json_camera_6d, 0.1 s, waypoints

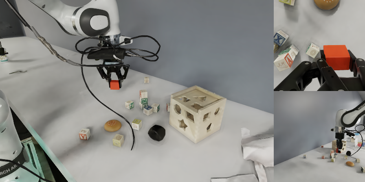R -94 -27 781, 5 88 46, -99 -3 17, 40. Camera 467, -3 -89 -46
{"arm": {"position": [-0.094, -0.027, 0.781], "rotation": [-0.159, 0.465, -0.871, -0.986, -0.028, 0.165], "gripper": 0.040}}

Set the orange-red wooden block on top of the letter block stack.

{"arm": {"position": [-0.063, -0.038, 0.790], "rotation": [-0.125, 0.450, -0.884, -0.991, -0.026, 0.128], "gripper": 0.000}}
